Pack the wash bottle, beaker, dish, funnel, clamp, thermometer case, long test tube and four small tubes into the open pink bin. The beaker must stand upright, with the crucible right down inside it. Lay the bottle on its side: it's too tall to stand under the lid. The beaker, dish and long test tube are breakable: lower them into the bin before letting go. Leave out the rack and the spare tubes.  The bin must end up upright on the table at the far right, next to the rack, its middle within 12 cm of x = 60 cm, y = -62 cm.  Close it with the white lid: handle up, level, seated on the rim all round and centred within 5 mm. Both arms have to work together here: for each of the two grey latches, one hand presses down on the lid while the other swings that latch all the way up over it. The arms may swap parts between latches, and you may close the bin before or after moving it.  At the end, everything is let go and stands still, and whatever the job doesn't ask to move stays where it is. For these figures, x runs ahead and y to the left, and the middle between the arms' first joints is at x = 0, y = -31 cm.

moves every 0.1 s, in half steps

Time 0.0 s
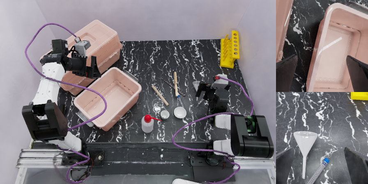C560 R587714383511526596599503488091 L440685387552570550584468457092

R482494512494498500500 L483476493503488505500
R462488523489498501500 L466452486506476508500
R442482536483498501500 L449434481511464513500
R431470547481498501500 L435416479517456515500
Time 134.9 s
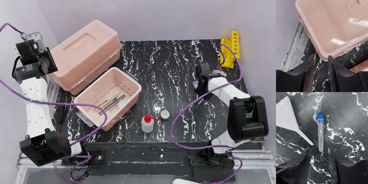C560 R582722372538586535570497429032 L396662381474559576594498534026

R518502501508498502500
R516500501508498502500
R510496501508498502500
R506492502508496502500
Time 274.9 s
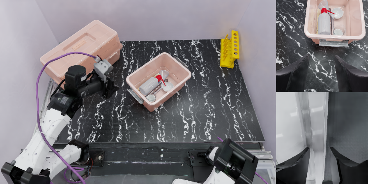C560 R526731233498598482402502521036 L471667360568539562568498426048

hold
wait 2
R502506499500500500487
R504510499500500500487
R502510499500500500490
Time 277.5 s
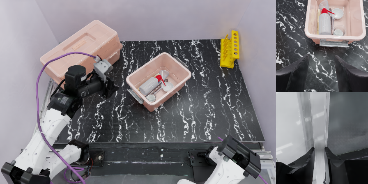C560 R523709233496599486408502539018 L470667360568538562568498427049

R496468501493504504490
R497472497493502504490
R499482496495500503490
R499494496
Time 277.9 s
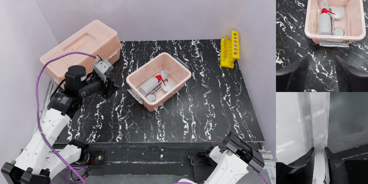C560 R522705234493598483409500541018 L470667360568538562568498427049

R501504496
R501508496
R503508497
R503508497
R501508498
R501508498
R502508499
R502508499
R502508501
R502506501
R502506501
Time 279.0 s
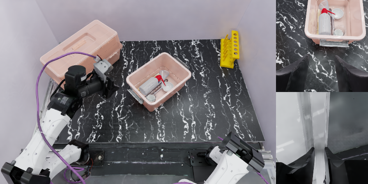C560 R522705233493598483409501541018 L470667360568538562568498427049

R502506501
R502504501
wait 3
R497488524500516500490
R493476548500532500490
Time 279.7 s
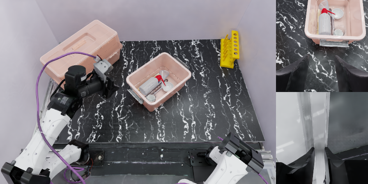C560 R522705234494598484409501542018 L470667360568538562568498427049

R490470566500548500490
R488462580500558500490
R490456585499562502490
R492458585501562502490
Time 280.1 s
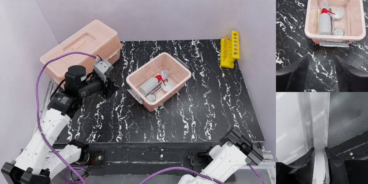C560 R520702243491598485423503563018 L470667360568538562568498427049

R494464588504562501490
R496468588504562501490
R496470588504562501490
R498472589504562501490
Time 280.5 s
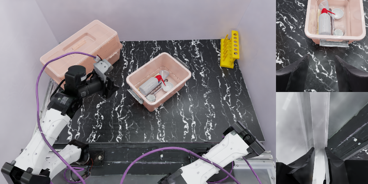C560 R518698255489599488444504583018 L470667360568538562568498427049

R498472587505562504490
R499472585505562504490
R501474585505562504490
R501474585505564504490
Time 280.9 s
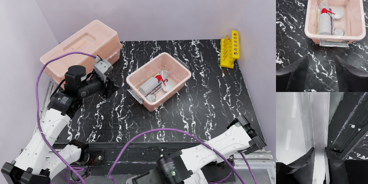C560 R516695267486599492470504595018 L470667360568538562568498427049

R503476586503564503490
R503476586505562504490
R505476585505562504490
R507478585505560504490
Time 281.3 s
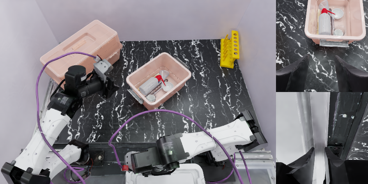C560 R516693279486599497500503600018 L470667360568538562568498427049

R508476583505560504490
R505476585505562505490
R506474583505562505490
R506474583506560508490
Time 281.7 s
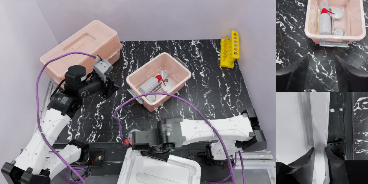C560 R516692291487599501529503596018 L470667360568538562568498427049

R504474557506544508490
R504472553507540510490
R501472548507536510490
R502470552507538510490
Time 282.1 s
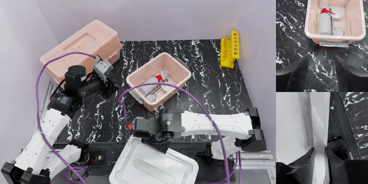C560 R517692298488599504547502588018 L470667360568538562568498427049

R498472543507530510490
R498472537507526510490
R499472533507524510490
R498474535507524510490
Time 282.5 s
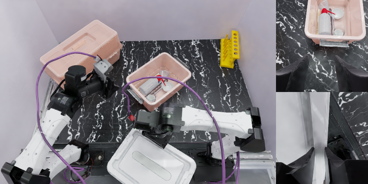C560 R517691302488599506556502583018 L470667360568538562568498427049

R498474535507522510490
R499474533507522510490
R499474533507520510490
R499474533508520509490
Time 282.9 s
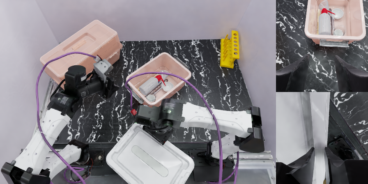C560 R518691305489599506563502578018 L470667360568538562568498427049

R499474527510516509490
R496474522510512509490
R497478518508508509490
R498478516508508509490
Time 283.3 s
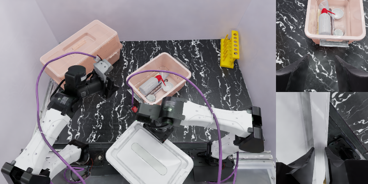C560 R518690306488599507566502575018 L470667360568538562568498427049

R498478516508506509490
R498478516508506509490
R496480513508506509490
R499484510507504506490
R501492504
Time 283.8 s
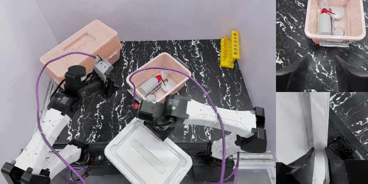C560 R518688308485598511567502574018 L470667360568538562568498427049

hold
hold
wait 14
R502500521500516500490
R504498545499534502490
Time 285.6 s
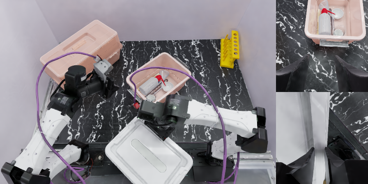C560 R518687309486598512569501572018 L470667360568538562568498427049

R508496567499548502490
R510494576501556504490
R508492575501556504490
R509490571503556505490
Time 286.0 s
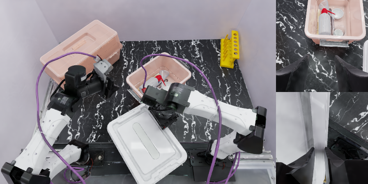C560 R521687319488598515586503551018 L470667360568538562568498427049

R508490573503558505490
R510492574503558505490
R512494574505558505490
R514494575505558505490
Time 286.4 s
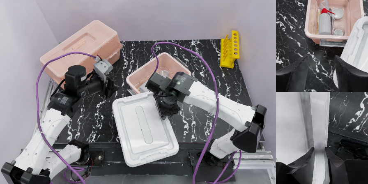C560 R523687330491598518597504525018 L470667360568538562568498427049

R515494573504558507490
R514494577506560508490
R515494577506560508490
R513496579508560509490
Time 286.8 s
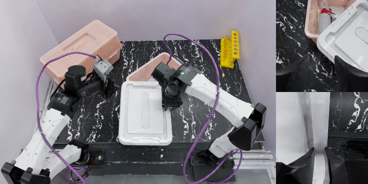C560 R526687339495598520600506496018 L470667360568538562568498427049

R514494581508560509490
R514494581510560509490
R516494582509560511490
R519494580509560511490
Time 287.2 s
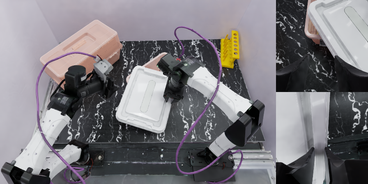C560 R530687349498598522594509468018 L470667360568538562568498427049

R521492581509560511490
R523492581511560512490
R523492581511558512490
R522492575512554510490
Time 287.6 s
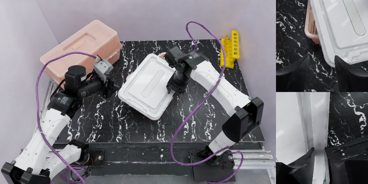C560 R534687359501597523581513443018 L470667360568538562568498427049

R515490563510544507490
R513494556510538507490
R511498549509532507490
R512502547509530507490
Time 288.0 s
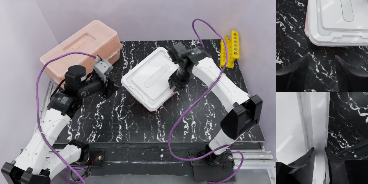C560 R536688364502597525569516430018 L470667360568538562568498427049

R511502543509526505490
R505506533507518504490
R503508526508510502490
R504516522506506500490
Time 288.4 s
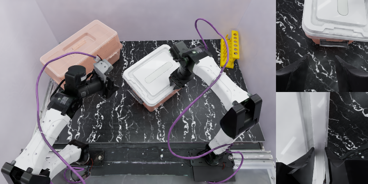C560 R536688367502597526564519425018 L470667360568538562568498427049

R505522518504506499490
R506522514502504499490
R506516514504504499490
R506510514504504499490
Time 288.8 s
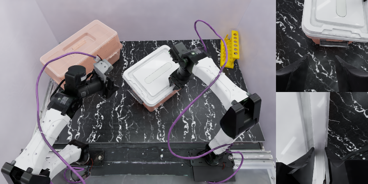C560 R536690368502597526563519425018 L470667360568538562568498427049

R507508512
R507506512
R507506510
R507504510
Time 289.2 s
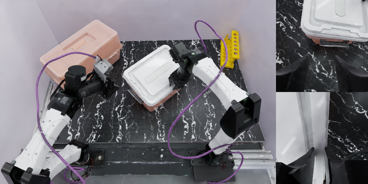C560 R536691369502596527563520425018 L470667360568538562568498427049

R507504506
R503500505
hold
hold
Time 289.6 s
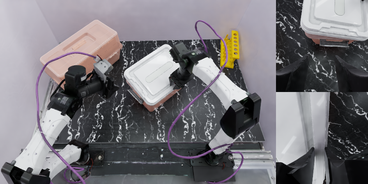C560 R537691369503596528562520424018 L470667360568538562568498427049

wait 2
R506500502
R512502501
R514502502
R510508501
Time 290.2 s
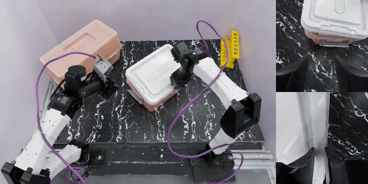C560 R539692370503596527561520423018 L470667360568538562568498427049

R506510500
R502514499
R501514498
R501508498
